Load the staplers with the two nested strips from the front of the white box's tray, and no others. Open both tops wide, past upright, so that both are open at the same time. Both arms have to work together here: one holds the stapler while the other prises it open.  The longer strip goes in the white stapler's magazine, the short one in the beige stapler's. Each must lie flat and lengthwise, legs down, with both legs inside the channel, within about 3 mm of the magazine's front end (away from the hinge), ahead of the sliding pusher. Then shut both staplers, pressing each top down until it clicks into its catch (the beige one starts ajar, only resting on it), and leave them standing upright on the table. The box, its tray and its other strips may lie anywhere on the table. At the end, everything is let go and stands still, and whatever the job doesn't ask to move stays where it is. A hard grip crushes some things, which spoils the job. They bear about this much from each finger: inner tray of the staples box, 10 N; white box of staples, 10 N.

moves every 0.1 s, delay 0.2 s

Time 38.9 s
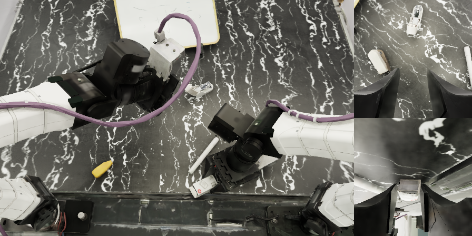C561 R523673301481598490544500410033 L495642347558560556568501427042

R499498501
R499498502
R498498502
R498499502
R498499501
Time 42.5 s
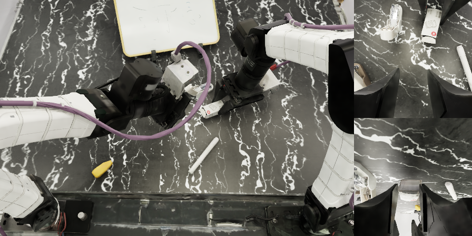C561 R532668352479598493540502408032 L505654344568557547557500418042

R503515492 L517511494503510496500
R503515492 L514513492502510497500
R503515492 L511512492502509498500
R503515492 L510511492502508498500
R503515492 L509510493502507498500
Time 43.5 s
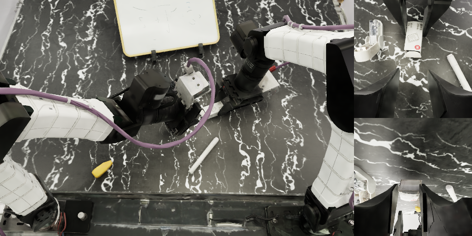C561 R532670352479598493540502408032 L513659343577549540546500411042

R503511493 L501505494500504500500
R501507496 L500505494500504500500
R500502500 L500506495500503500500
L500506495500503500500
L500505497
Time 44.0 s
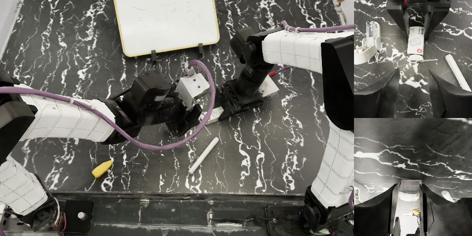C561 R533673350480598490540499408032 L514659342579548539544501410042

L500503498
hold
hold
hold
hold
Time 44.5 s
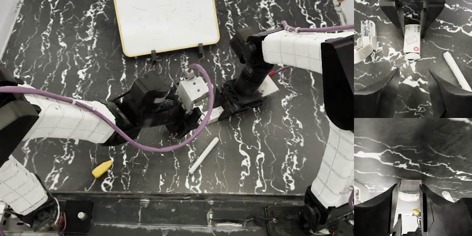C561 R533673350480598491540499409032 L514661341580548537542501409042

L504506504500501501500
L509512507500502501500
L510511507
L513506510
L515496512503501497500
L517494513503501496500
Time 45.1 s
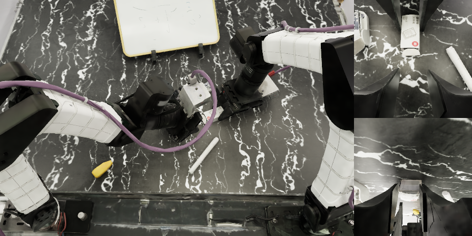C561 R533673350480598491540499409032 L514667341578552534540500408042

L514494510503501496500
L512495508502500497500
L512495508502500497500
L513495509502500497500
L514497508502500497500
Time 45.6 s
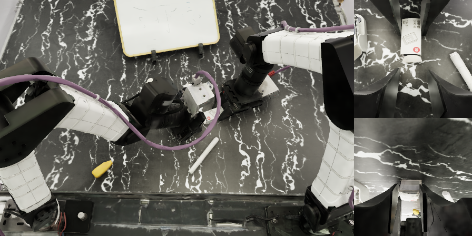C561 R533673350480598491540499409032 L517670343579551534539500408042

L513497507502500497500
L511497506
L508497504
L505497503
L504497503
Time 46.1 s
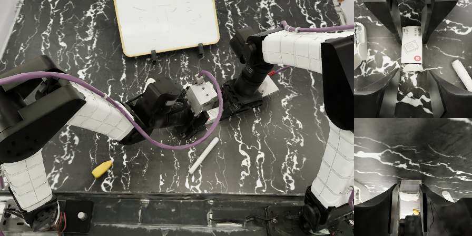C561 R533673350480598491540499409032 L520670344580549534539501408042

L504498503
L504497503
L504497502
L502498502
hold
hold
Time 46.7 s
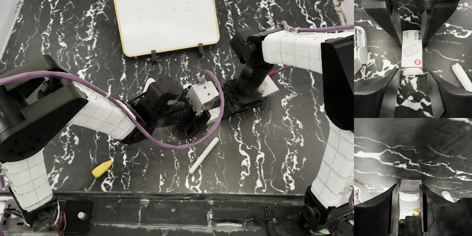C561 R533673350480598490540499409032 L521669345581548534539501408042

hold
hold
hold
hold
hold
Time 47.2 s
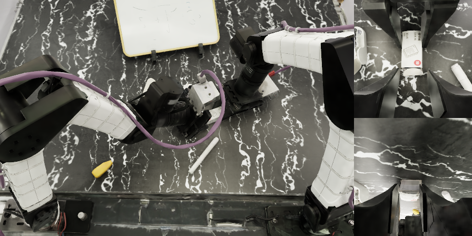C561 R533673350480598490540499409032 L521670345581548534538501408042

L500499501500499500495
L500499501500500500495
L500499500500500500495
L500499500500500500495
L500500500500500500495
L500499500500500500495
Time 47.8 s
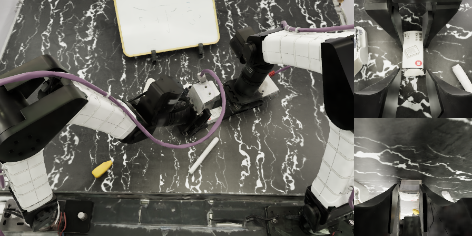C561 R533673350480598490540499409032 L521670345580549535539501408037

L500499500500500500495
L500499500500500500495
L500499500500500500495
L500499500500500500495
hold
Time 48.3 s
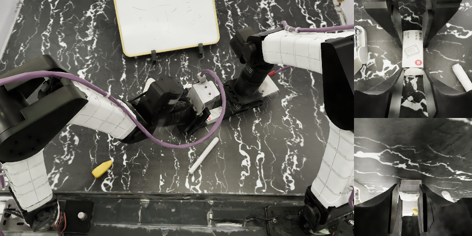C561 R533673350480598490540499409032 L521670345580549534539501408029

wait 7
L498499499
L495499498
L492499497
L490500495
L488500493
L488501492
L488501492
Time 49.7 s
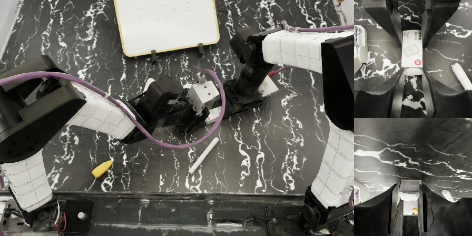C561 R532673350479597490540499409032 L521669344580549534539500408026

L488501493
L487501493
L487501493
L489501494
L490501495
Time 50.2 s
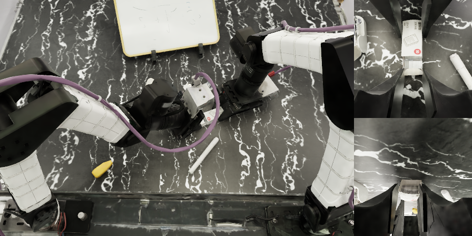C561 R532673349480597489541499409032 L518670343579550535540500408026

L491502495
L490503495
L491503495
L491504495
R501501501 L492504495
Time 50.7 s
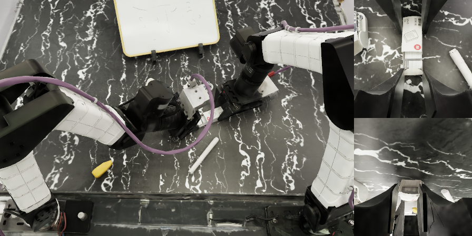C561 R532673349479597489541499409032 L516669342580549535540500408026

R501501501 L492504495
R501501501 L492504495
R501501501 L492504495
R502501501 L493504495
R502501501 L495504496
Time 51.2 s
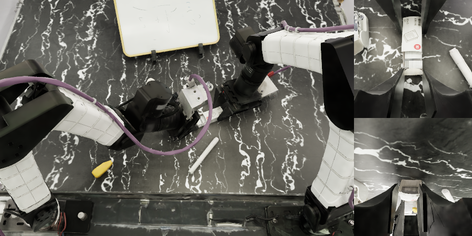C561 R532673349478597490541499409032 L515669342580548535540501408026

R504501501 L497505497
R503500500 L498505498
R503500500 L499504498
R502500500 L499504498
R502500500 L499503498499500501510
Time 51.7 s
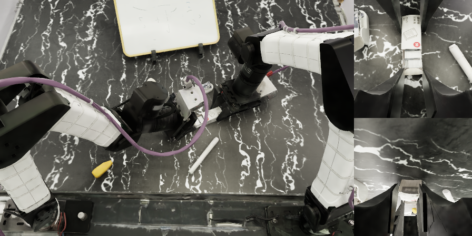C561 R531673349479597490541500409032 L514669341581547535539501408026

R502500500 L499502498499500501510
L500497499500500500508
R497499497 L501492500
R496499497 L502488500
R497499497 L502484501
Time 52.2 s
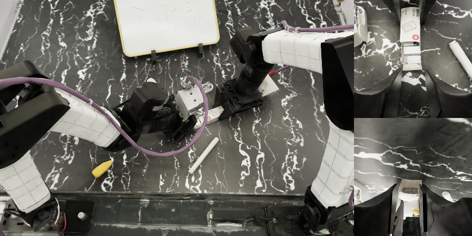C561 R533673350481598491540500409032 L513670341580549534539500408035

R497499497 L505479503
R497499497 L508476505502500498500
R497499497 L512477508503499497500
R498499498 L517478510503499496500
R499499498 L519479512504498495500
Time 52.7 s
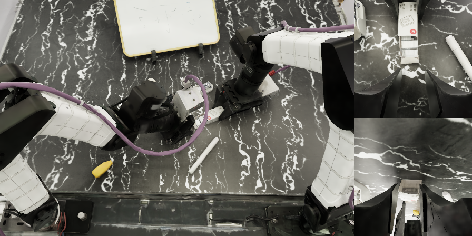C561 R533673350481598491540500409032 L511669339579553532539499408035

L519480513504497495500
R499499498 L517482512504497496500
R499499498 L515484511504497496500
R499499499 L514486509503498496500
R499499499 L513487508503498496500
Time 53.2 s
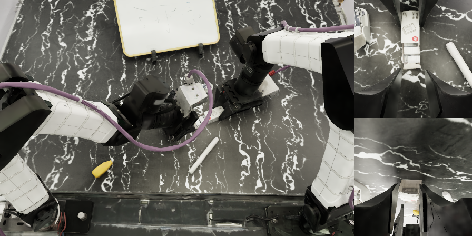C561 R533673350481598491540500409032 L513666341579552533539500408035

L513487508503498496500
L513487508503498496500
L512488508503498496500
L508493506502498497500
L504497504
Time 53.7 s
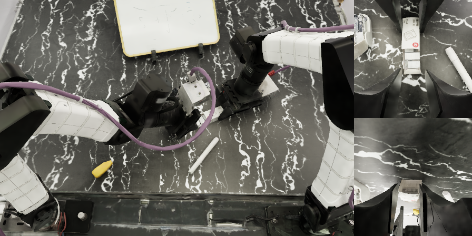C561 R532673350480598491540500409032 L515664341579551534539500408035

L502499502
L501498501
L501498501
hold
hold
